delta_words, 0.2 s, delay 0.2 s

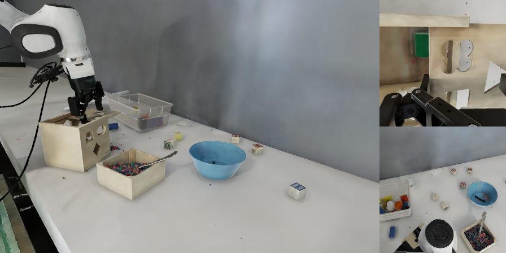R -326 237 757, 6 97 25, 21 -26 94, 88. Camera 362, 1 32 95, 100 -5 0

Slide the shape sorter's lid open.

R right 6 up 3 away 17 cw 1 close 1
